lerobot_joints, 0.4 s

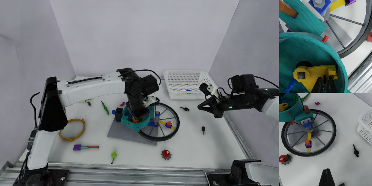R joints 5 61 51 -45 -35 -39, 256 -279 212, 42 62 -67, 83 -56 0, 0. L joints -61 122 118 -75 -1 -4, 222 4 160, 10 -15 -98, -84 -54 -1, 4. Camera -174 11 666, 75 0 -66, 2 -100 2
{"right_j1.pos": 5.1, "right_j2.pos": 60.6, "right_j3.pos": 51.5, "right_j4.pos": -45.4, "right_j5.pos": -35.3, "right_j6.pos": -39.0, "right_grip.pos": 0, "left_j1.pos": -61.3, "left_j2.pos": 121.7, "left_j3.pos": 117.5, "left_j4.pos": -75.0, "left_j5.pos": -1.0, "left_j6.pos": -4.0, "left_grip.pos": 4}

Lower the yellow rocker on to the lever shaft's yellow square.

{"right_j1.pos": 5.1, "right_j2.pos": 60.6, "right_j3.pos": 51.5, "right_j4.pos": -45.4, "right_j5.pos": -35.3, "right_j6.pos": -39.0, "right_grip.pos": 0, "left_j1.pos": -61.2, "left_j2.pos": 121.4, "left_j3.pos": 113.8, "left_j4.pos": -71.5, "left_j5.pos": -1.1, "left_j6.pos": -4.3, "left_grip.pos": 0}
